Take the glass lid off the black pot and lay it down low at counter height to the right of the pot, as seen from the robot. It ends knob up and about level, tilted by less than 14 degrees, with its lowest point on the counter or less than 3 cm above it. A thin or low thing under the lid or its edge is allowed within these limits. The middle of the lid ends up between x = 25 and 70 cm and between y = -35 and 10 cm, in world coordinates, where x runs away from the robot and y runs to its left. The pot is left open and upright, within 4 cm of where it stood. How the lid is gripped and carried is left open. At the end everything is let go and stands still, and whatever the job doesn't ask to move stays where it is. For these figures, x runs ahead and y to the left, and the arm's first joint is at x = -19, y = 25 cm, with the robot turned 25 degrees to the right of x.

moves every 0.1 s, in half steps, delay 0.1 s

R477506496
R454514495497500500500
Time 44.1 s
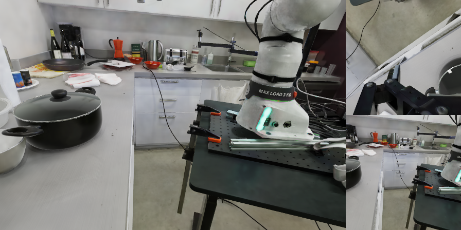C527 R484489391508598519456521413088e596406369

R420526489495500503500
R390532484493500502500
R357546480490502502500
R334556476489504501500
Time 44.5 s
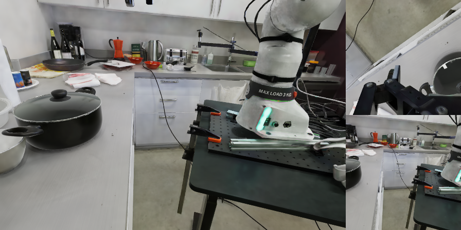C527 R473494390505598517457517411088e586404371

R320570477489504501500
R315580479487504500500
R317590483489504501500
R319596487489504501500
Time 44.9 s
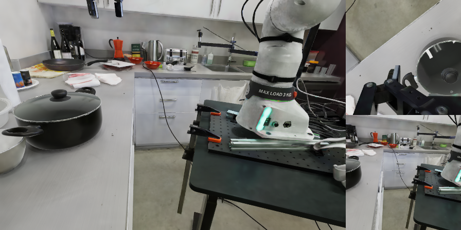C527 R449505386503599510456511411088e563404377

R329606488490504502500
R334614487490504502500
R354616488490502502500
R372612490492502503500
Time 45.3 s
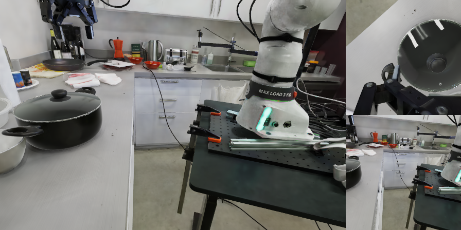C527 R428522384502600504456505410088e540412383

R397598491493502505500
R417582492495502503500
R440556493
R453536497
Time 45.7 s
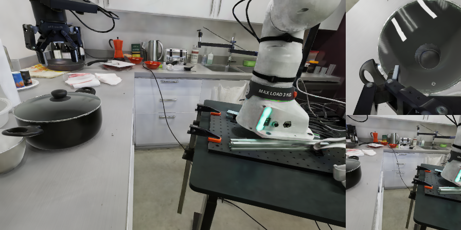C527 R416537382501600499456500410088e526421387

R467516498
R476502500
R482494500
R486492501
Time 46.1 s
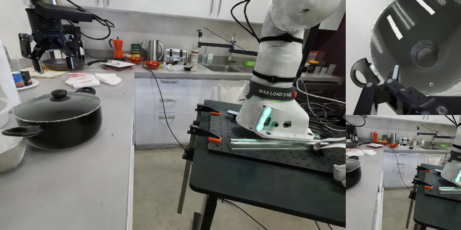C527 R414540382501600499456499410088e522424388

R489494501
R490496502
R492496501
R494498500
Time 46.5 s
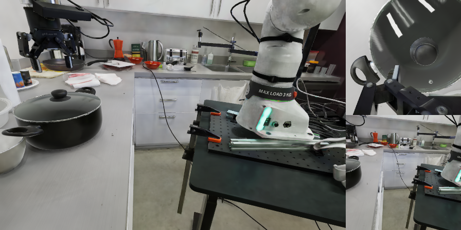C527 R412539382500600500455500411088e522424387

hold
hold
hold
hold
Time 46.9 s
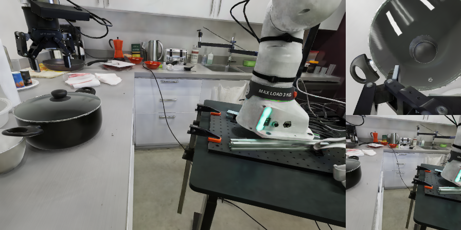C527 R412539382500600500455500411088e521424387

R504498501
hold
hold
hold
hold
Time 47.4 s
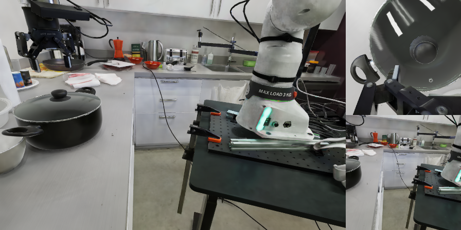C527 R412539382501600500455501411088e521425388

R501528498
R501558496
R501586496
R498602496
R497592497
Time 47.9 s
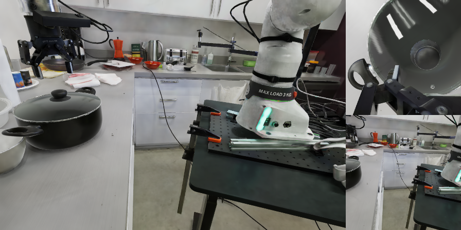C527 R413548382502600500455501411088e518427388

R496576499
R495548503
R495526503500502506500
R493510505500502506500
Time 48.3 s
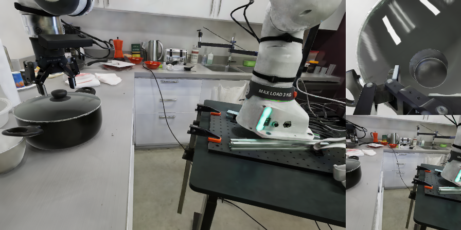C527 R413558381503600499455501411088e515431389

R493504505500500506500
R495504503500500506500
R495504503
R495504503500500506460
R496504505500500506460
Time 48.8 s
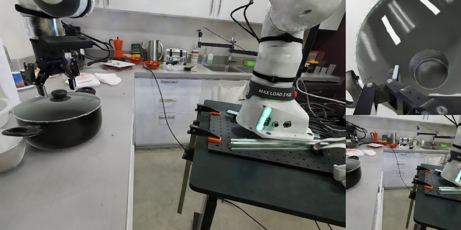C527 R412558381502600499455500411084e514432389

R499506504502500504460
R502506501500500503460
R503502500502500501460
R503500500500500500460
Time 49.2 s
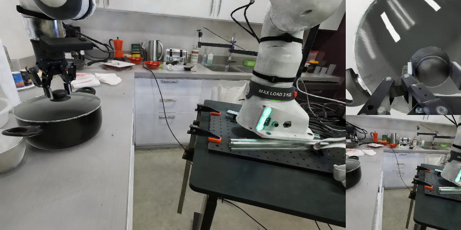C527 R412559382500600500455500411046e514432389

R503498500500500500460
R503498500500500500460
R503498500500500500460
hold
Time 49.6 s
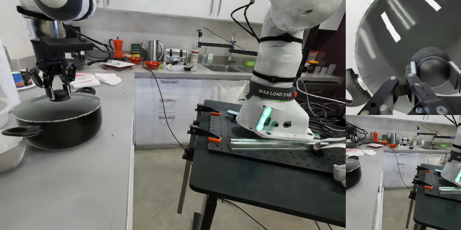C527 R412559382500600500455500411046e515431389

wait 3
R503486500
R503476500
R503450500
R501426498
R500412500
R501406498
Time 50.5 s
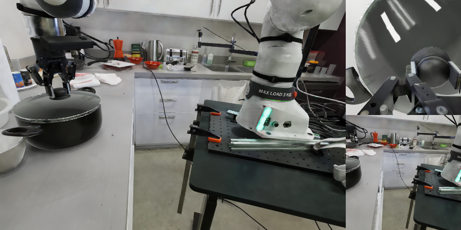C527 R412553382499600501455500411046e516429388

R504424495
R505446494
R505466491
R505476491
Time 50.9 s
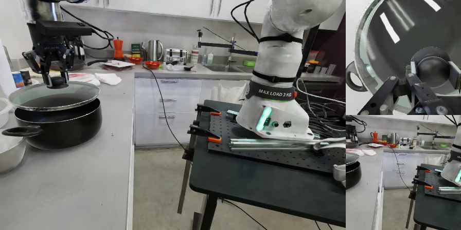C527 R412548383499600502454501411046e519427387

R502478491
R500478494
R497480497
R496486502
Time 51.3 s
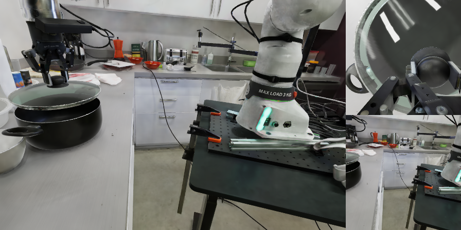C527 R413546381500600500455500411046e519426387

R495494503
R495500503
R495504503
R494506500
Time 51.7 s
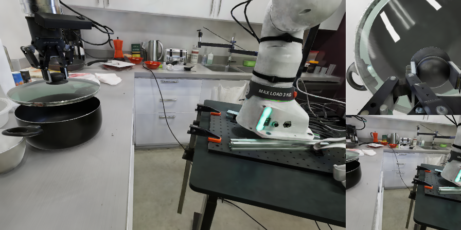C527 R413545382500600500455500411046e520426388

R496506499
R495506496
R496506499
R496506499
R497504500
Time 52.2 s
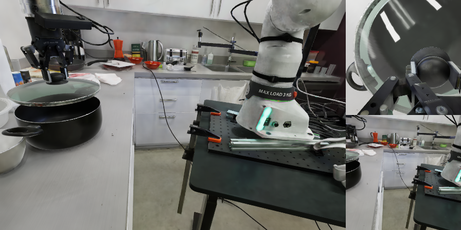C527 R413545382500600500455500411046e520426388

hold
hold
hold
hold
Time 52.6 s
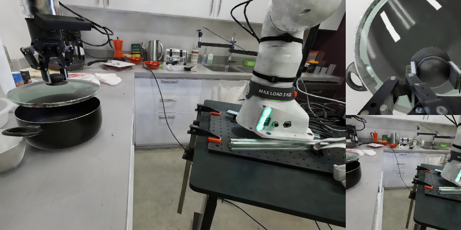C527 R412545382500600500455500411046e519426388

R496498517
R491498535
R483498562
R478500584
R471500607
R465500623
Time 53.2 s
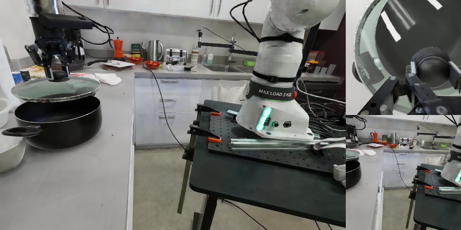C527 R409544394500600500455500411046e518428392

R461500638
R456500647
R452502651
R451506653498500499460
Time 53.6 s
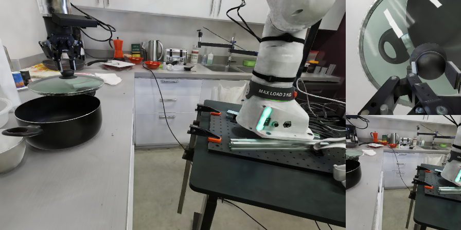C527 R404542414499600500455500411035e516433398

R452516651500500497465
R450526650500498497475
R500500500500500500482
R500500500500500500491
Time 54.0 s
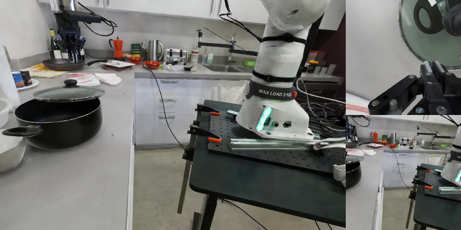C527 R399540436498600500454499411000e513439404

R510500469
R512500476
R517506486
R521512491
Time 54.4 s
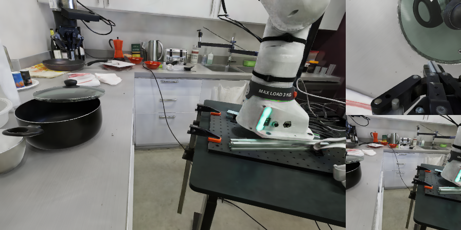C527 R398538433497600500455499411000e513440404

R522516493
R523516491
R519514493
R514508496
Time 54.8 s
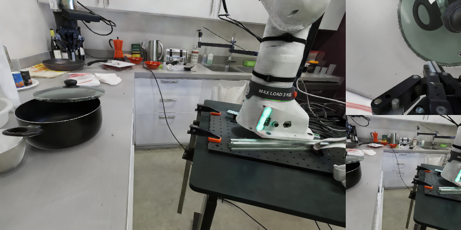C527 R400539432499600499455499411000e513439404

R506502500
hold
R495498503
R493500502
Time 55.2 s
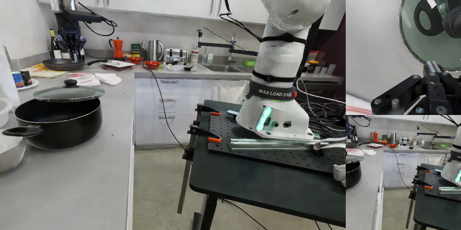C527 R401539432500600500454500411000e513438404

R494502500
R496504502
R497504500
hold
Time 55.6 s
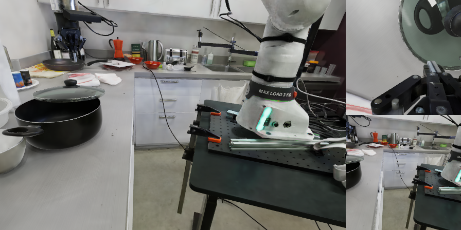C527 R401539432499600501454500411000e513438403

hold
R500504487497500500540
R507506474496500499540
R513510454491500498540
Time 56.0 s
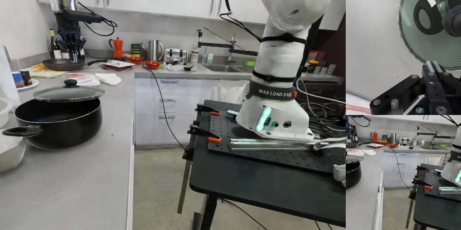C527 R401540431499600500454499411012e513438403

R519510438488500495540
R525508424485500495540
R528506418485498495540
R528504424485498495540
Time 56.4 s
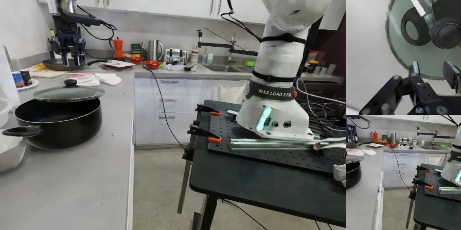C527 R403543422501600493454495411049e514437402

R529502433488500495539
R523498449491500498530
R518498460493500499521
R514494475496500499512
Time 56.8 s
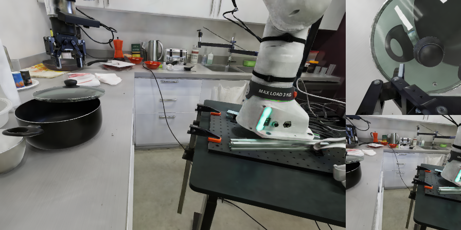C527 R406544414503599489454491412085e515435401

R509494484
R506492490
R504492493
R504492493
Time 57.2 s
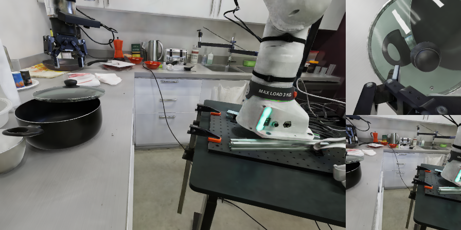C527 R407544412504599488454491412088e515434401

R504492493
R502494494
R503496497
hold
R503500503
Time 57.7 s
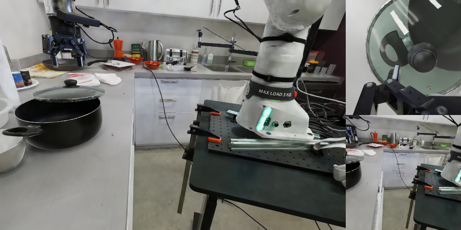C527 R407543411503599488454490412088e516434401

hold
hold
hold
hold
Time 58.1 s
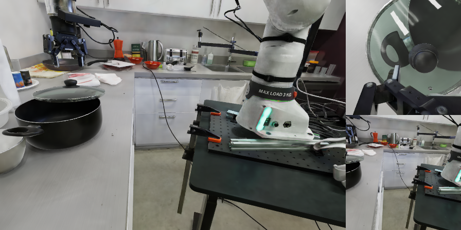C527 R407543411503599487454490412088e515435401

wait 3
R493518505
R488538505499500502500
R486562504
R483582504
R485582503
R485572503
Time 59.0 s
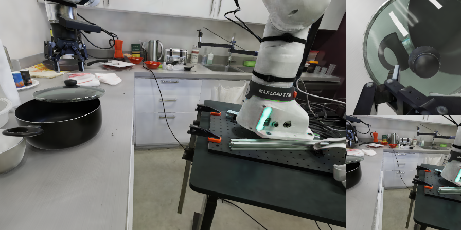C527 R407551411504599486453489412088e514437402

R486550504
R486530507
R485518508
R485512508
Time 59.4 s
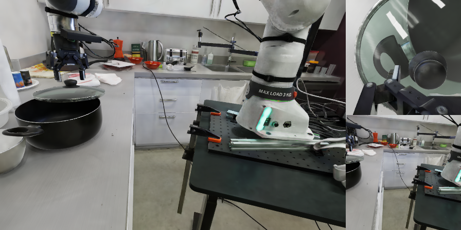C527 R407556410504599485453488413088e512440403

R485512508
R487514510
R487514510502498504460
R488512508503498503460
R491510508502498501460
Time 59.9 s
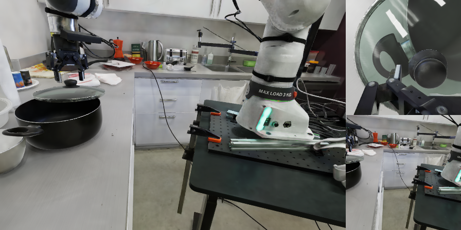C527 R406557410502599485453488412075e512440403

R493506505502498501460
R493502502500498500460
R497500500500498500460
R498498499500500500460
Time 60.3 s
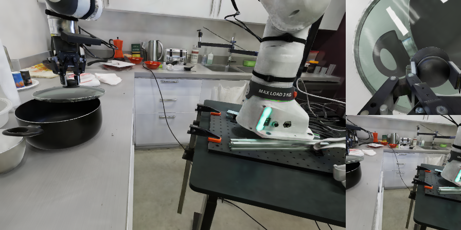C527 R405558411502599486454488412046e511441403

R500498500500500500460
R501498498500500500460
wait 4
R501486498503502500490
R501474498507502501490
R500450500514502502490
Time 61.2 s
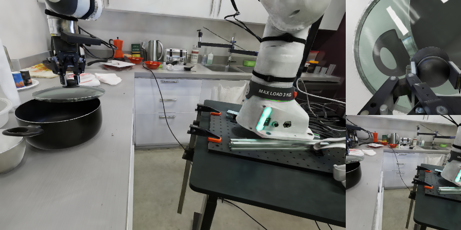C527 R405558411502599487455490412046e511440402

R502426501521502503490
R503412500523502504490
R507404501521502503490
R516424503514504502490
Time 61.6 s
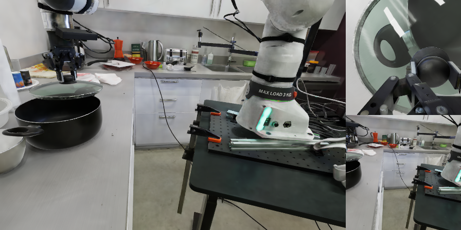C527 R402551411500600496456496411046e512438399

R525446505508504499490
R528466508504504498490
R526478509504504498490
R523480507
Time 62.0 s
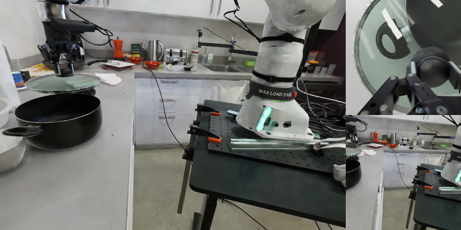C527 R403547411499600498455498411046e514435397

R520476504
R517476502
R513480500
R510488501
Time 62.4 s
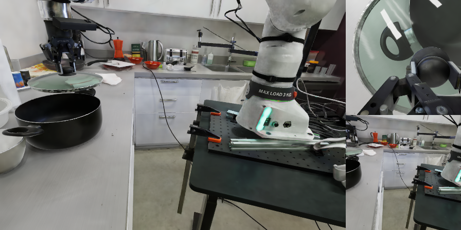C527 R405544411500600500454500411046e515433396

R506496502
R502504501
R497506500
R496506499
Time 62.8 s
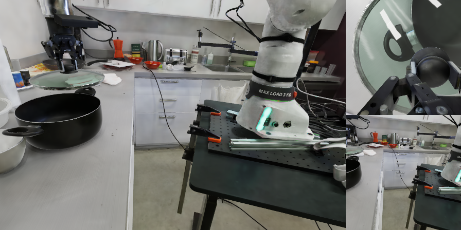C527 R406544412500600500454500411046e516432396

R494504498
R493502496
R491502498
R493502499
R493504499
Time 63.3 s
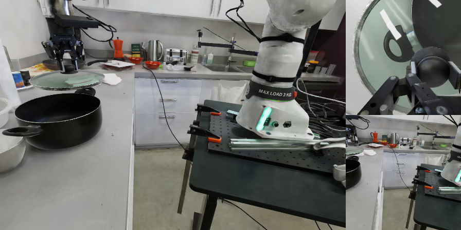C527 R406544411500600500454500411046e516432396

R493504502
R493504502
R493502502
R493500502
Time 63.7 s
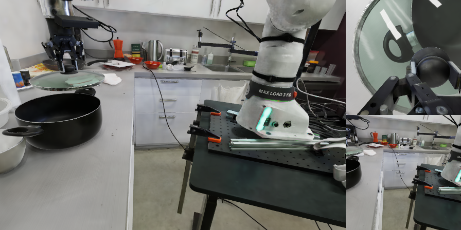C527 R406544411500600500454500411046e516432397

R494500500
hold
hold
hold
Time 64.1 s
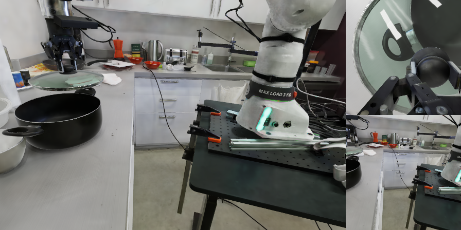C527 R405544412500600500454500411046e516433397

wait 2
R498498511
R493498526
R488498548
R484500565
R478500584
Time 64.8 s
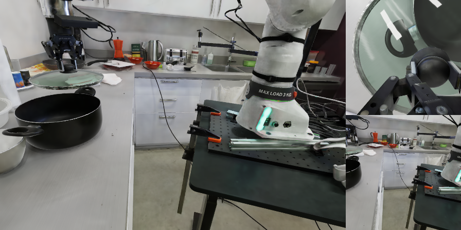C527 R404544416499600500453499412046e515434399

R474500598
R466500613
R460502624
R456502628
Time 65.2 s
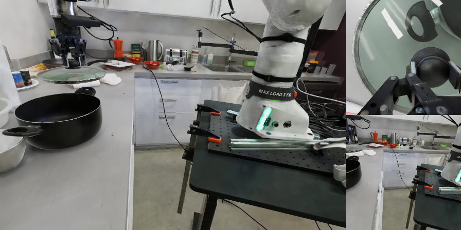C527 R401543432499600500453500412046e512441404

R452504630
R449506627
R445508616
R452510583
